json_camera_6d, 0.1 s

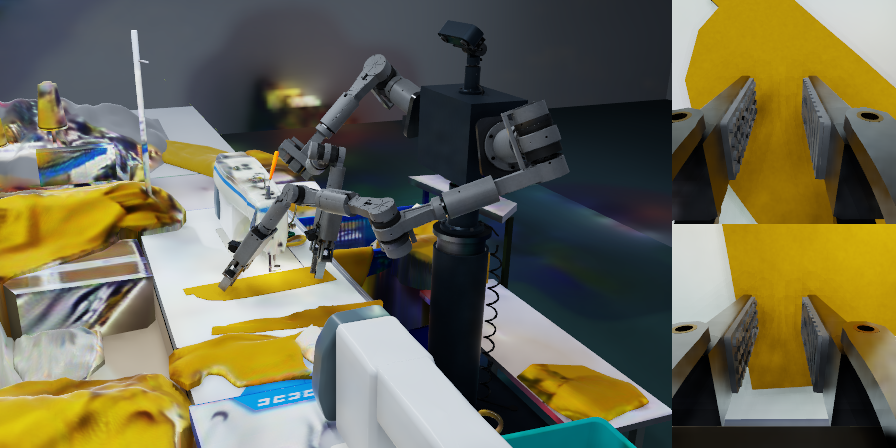R -51 127 2011, -20 94 27, -35 -32 88, 25. L -285 153 1938, -54 70 46, 35 -32 88, 26. Camera 838, 0 -94 -34
{"right": {"position": [-0.051, 0.127, 2.011], "rotation": [-0.917, -0.080, -0.391, -0.347, -0.324, 0.880], "gripper": 0.025}, "left": {"position": [-0.285, 0.153, 1.938], "rotation": [-0.769, -0.635, 0.075, 0.347, -0.317, 0.883], "gripper": 0.026}}

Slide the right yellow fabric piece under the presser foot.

{"right": {"position": [-0.035, 0.119, 1.987], "rotation": [-0.923, -0.080, -0.377, -0.337, -0.306, 0.890], "gripper": 0.031}, "left": {"position": [-0.281, 0.145, 1.909], "rotation": [-0.789, -0.614, -0.002, 0.254, -0.329, 0.910], "gripper": 0.066}}
